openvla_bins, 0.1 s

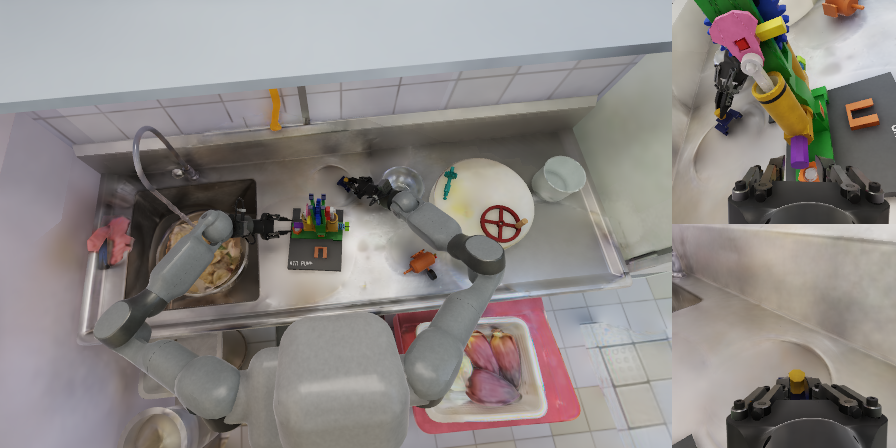R 41 -174 1383, -66 -35 66, 63 -73 25, 18. L -164 6 1243, 72 -2 69, -3 100 6, 36. Camera 1285, -2 -34 -94

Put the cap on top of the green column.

128 128 127 128 128 127 0 128 128 128 128 128 128 104
